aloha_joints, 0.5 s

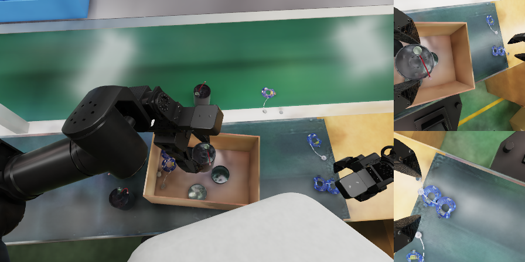R joints -70 -94 103 -122 13 10 57, 272 -422 71, 0 0 -100, 93 37 0, 65. L joints -58 39 -62 -130 4 65 -77, 338 -2 228, -15 -46 -87, -95 31 0, 58. Camera 148 28 861, 38 -2 -93, -7 -100 0
[-1.016, 0.674, -1.076, -2.265, 0.070, 1.133, -1.340, 0.63, -1.220, -1.642, 1.791, -2.127, 0.235, 0.167, 1.000, 0.70]

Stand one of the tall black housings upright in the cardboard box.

[-0.959, 0.686, -1.103, -2.227, 0.049, 1.086, -1.291, 0.55, -1.198, -1.602, 1.816, -2.088, 0.245, 0.178, 0.956, 0.69]
